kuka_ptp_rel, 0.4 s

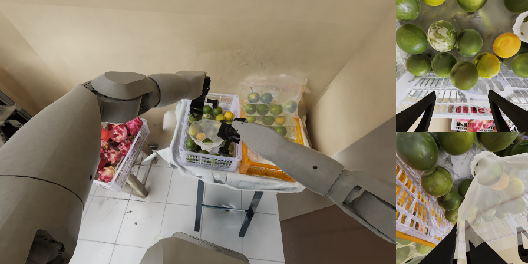R joints -52 -21 85 77 62 16 52, 617 80 152, 38 20 -90, 1 97 22, 8. L joints 71 26 -106 -44 13 27 60, 727 264 141, -1 12 -99, -99 -14 -1, 75. Torso joints -207. Base. Head 17 57. Camera 137 77 888, 52 16 -84, 29 -96 0

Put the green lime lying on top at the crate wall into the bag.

R: PTP_REL {A1 0.00, A2 0.00, A3 0.00, A4 0.00, A5 -0.04, A6 0.00, A7 0.05}
R: GRIP(0.0)
L: PTP_REL {A1 -1.65, A2 -0.55, A3 0.01, A4 3.30, A5 0.03, A6 -1.30, A7 -0.76}
L: GRIP(76.4)
